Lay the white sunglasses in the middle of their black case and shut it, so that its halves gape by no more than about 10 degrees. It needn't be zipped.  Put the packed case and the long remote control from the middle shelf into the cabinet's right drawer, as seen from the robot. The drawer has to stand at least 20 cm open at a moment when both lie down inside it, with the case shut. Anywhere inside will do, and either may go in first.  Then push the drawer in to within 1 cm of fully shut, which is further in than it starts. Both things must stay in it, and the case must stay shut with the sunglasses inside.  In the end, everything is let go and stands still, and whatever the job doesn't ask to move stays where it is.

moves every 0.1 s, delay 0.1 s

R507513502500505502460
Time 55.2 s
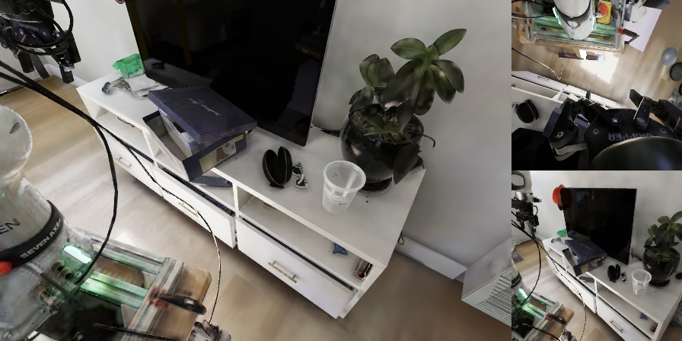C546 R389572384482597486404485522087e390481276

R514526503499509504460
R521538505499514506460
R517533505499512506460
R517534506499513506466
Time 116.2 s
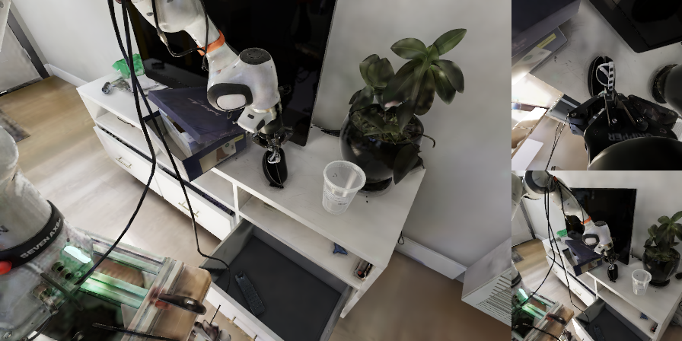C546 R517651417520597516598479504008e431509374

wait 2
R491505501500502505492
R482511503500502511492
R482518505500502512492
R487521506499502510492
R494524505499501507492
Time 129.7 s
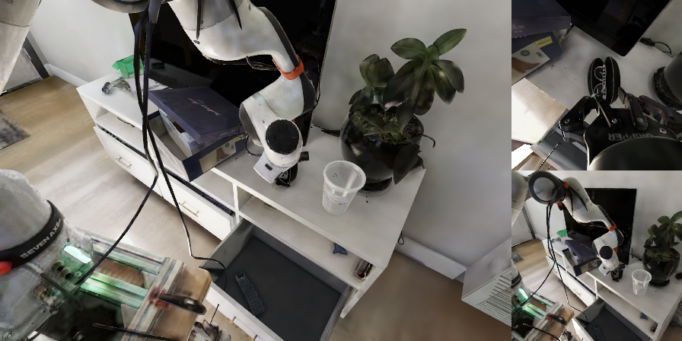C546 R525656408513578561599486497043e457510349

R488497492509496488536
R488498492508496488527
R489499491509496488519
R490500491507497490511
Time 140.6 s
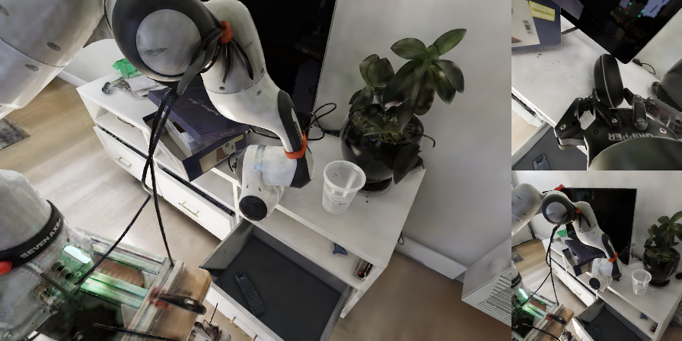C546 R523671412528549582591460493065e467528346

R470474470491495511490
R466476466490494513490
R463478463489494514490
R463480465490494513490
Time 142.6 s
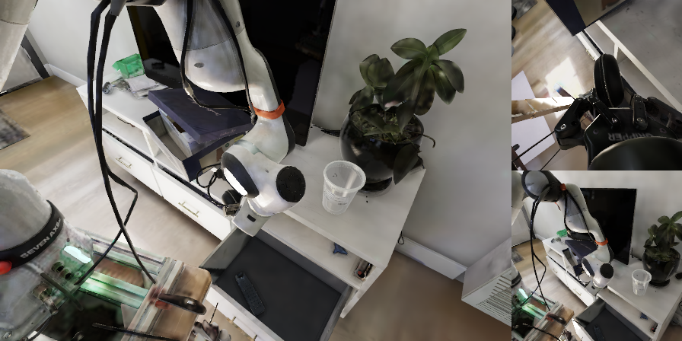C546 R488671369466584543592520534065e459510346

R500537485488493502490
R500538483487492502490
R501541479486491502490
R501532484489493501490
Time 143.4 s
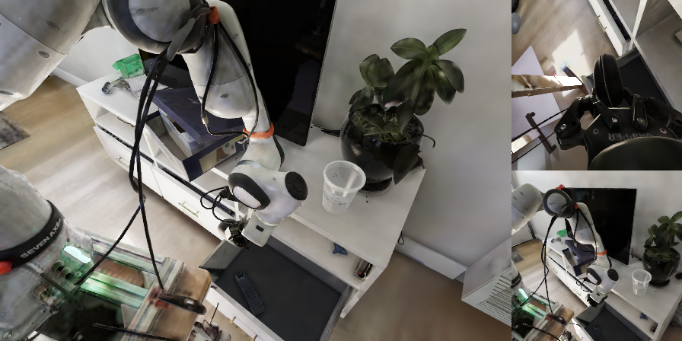C546 R486692360458589516585532543065e462528357

R502535483488492501490
R502537481487492501490
R503541478486490501490
R503532483489493501490
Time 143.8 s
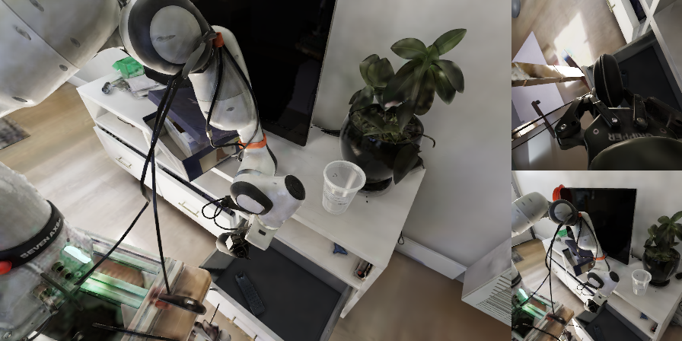C546 R486704354456590501580539546065e461540362

R502535484489493500490
R501537485488494499490
R501538485488494499490
R499543487489495496490
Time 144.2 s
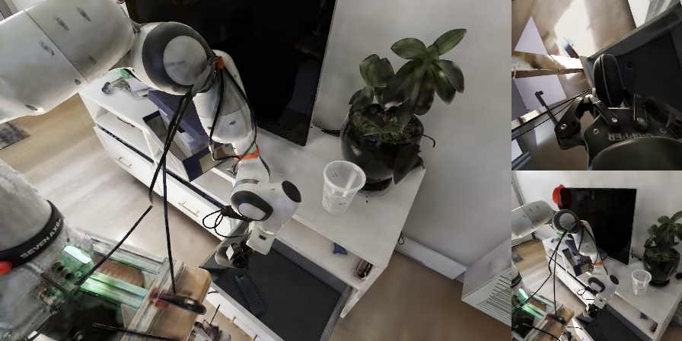C546 R485715350456589489577544547065e460552366

R498547490490496494490
R498544491491497493490
R496545496493500491490
R495545500494502490490
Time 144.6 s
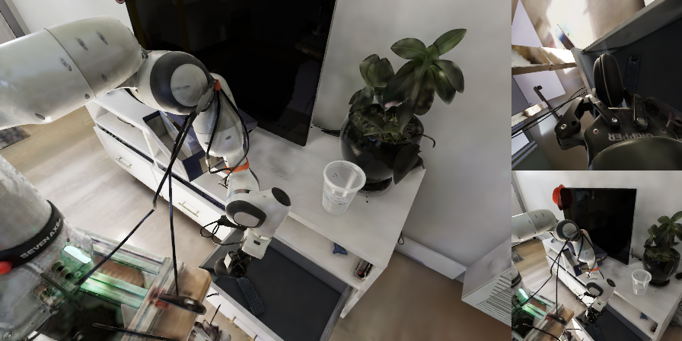C546 R483728347461590480577544546065e456564369

R494542503496503490490
R493543504497504489490
R494542505498504488490
R495539504498504489490
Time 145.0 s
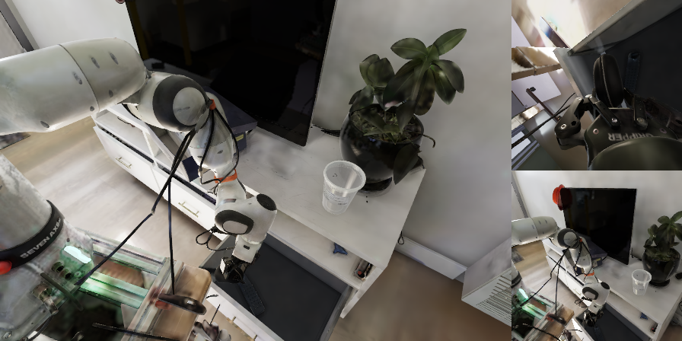C546 R479741348469592477582538542065e452575370

R498527503498503492490e490524498
R500523503498502493490e492521497
R501519503499502493490
R502517502499502494490
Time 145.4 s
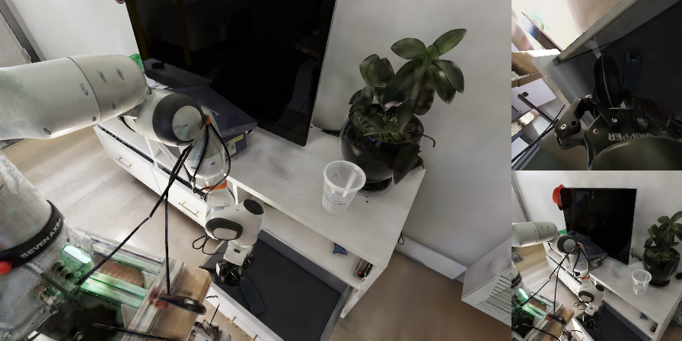C546 R477750349475594476586533540065e449583369

R501513500499502496490
R502512499499501496490
R502510500499501496490
R502509500499500496490
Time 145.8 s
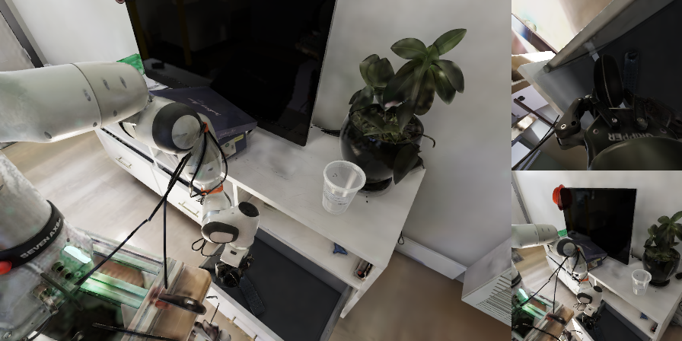C546 R476754349479595477588528538065e448587368

R501509500499500497490
R500509500499501497490
R501508499
R503505497
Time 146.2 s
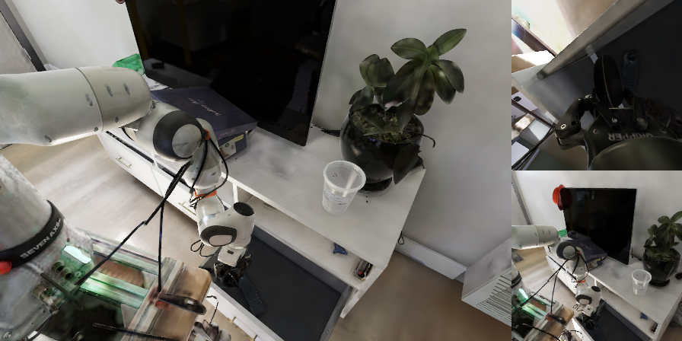C546 R475757350483595475589526538065e448589366

R503502496
R503500497
R502499499
hold
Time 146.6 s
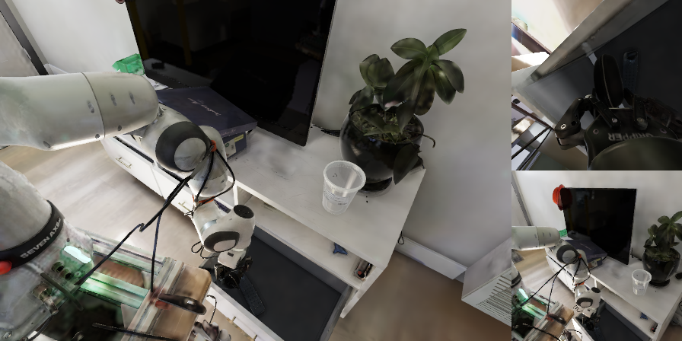C546 R476759350483596476590525537065e453589360

R501498499
R501498498
R501498497
R501498497
R501498497
R501498497
R501498498
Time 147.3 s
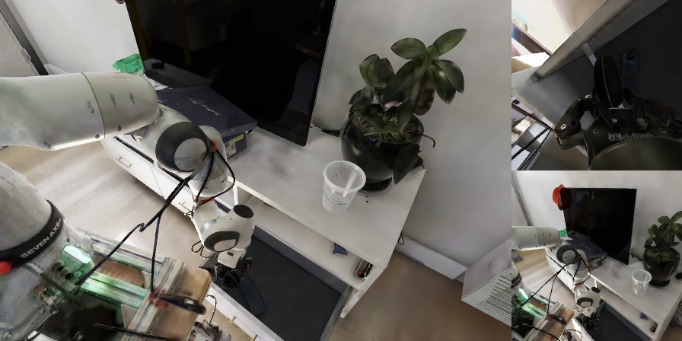C546 R476759350483596476590525537065e453589360

R500499498
hold
R499499500500500500523
R499499500500500500523
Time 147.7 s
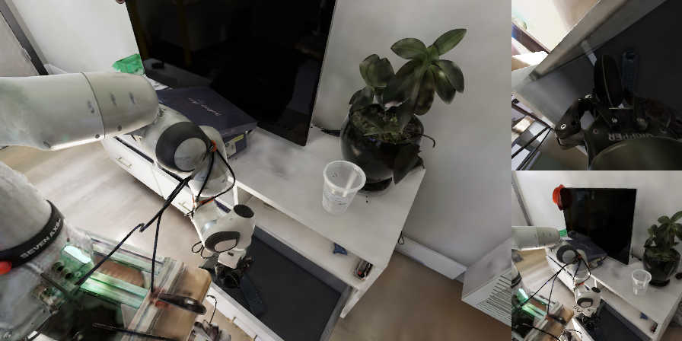C546 R476759350484596476590525537065e453589360

R499499500500500500523
R499499500500500500516
R499499500500500500508
hold
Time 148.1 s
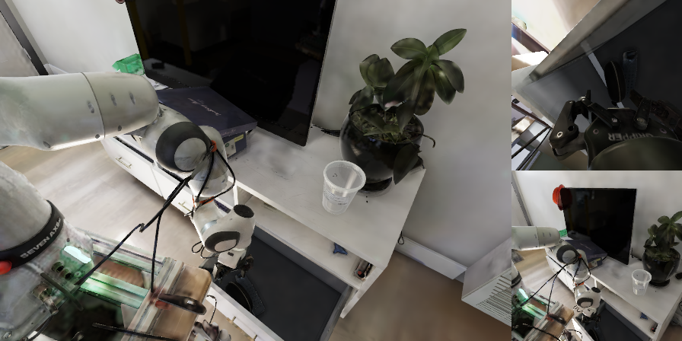C546 R476759350484596476590525537087e453589360

hold
hold
hold
hold
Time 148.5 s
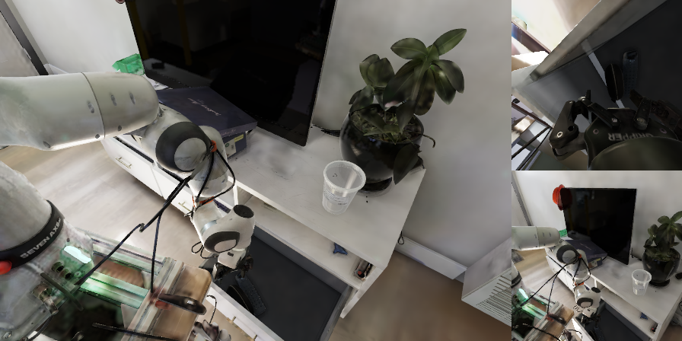C546 R476759350483596476590525537087e453589360

hold
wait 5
R499477498498494504460
R499453497495487508460
R499431495493482512460
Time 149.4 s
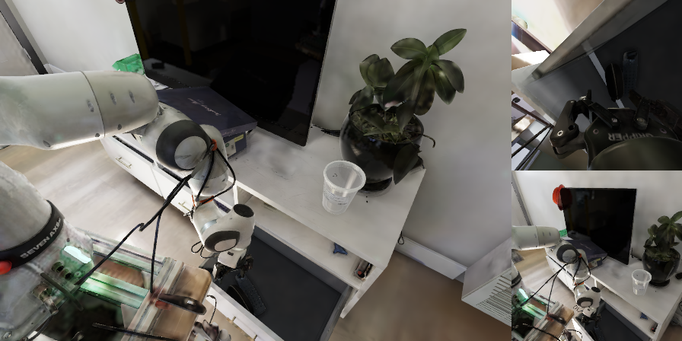C546 R476758349484596475589525537085e454588361

R499415493491479514460
R495413489490478515460
R490416484490478514460
R480443472491480511460
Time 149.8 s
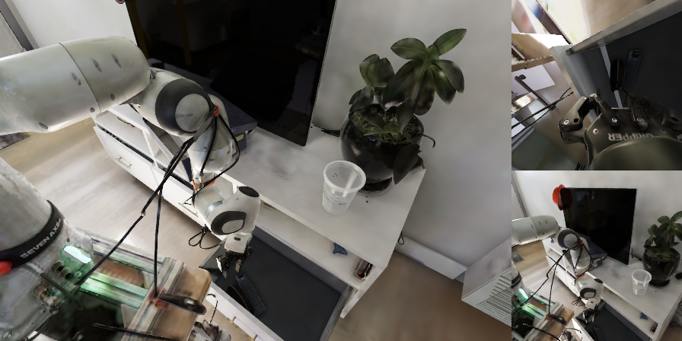C546 R478741349480592467579535551049e456572367

R473469462493483508460
R473488462495487505469
R475503460496488503478
R479509460497487501487
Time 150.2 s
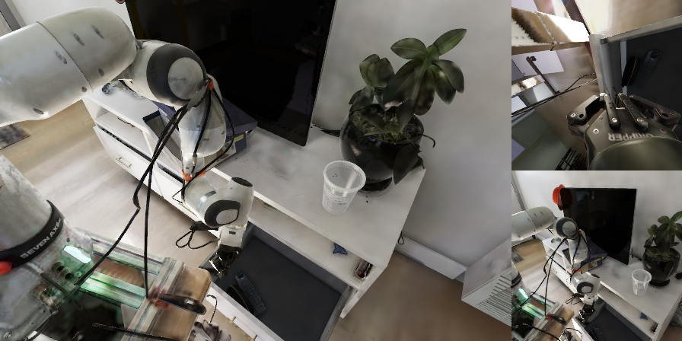C546 R470727341478587456565546560009e453560373

R484512463498488500500
R485522467501487500500
R486531471504487501500
R496531485506490500500
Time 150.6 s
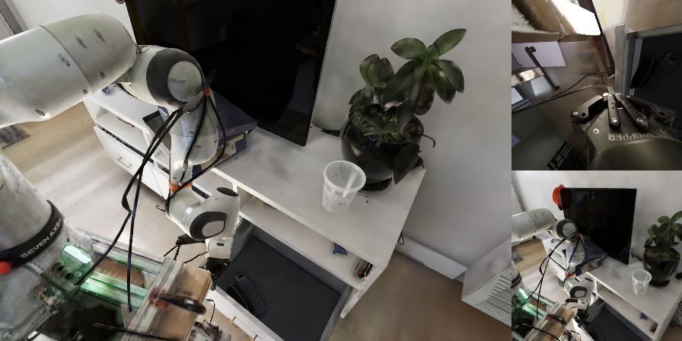C546 R463730331482587454559547565000e451564374

R504528497508493500500
R514522511508496499500
R521516521509497499500
R527513528510498498500
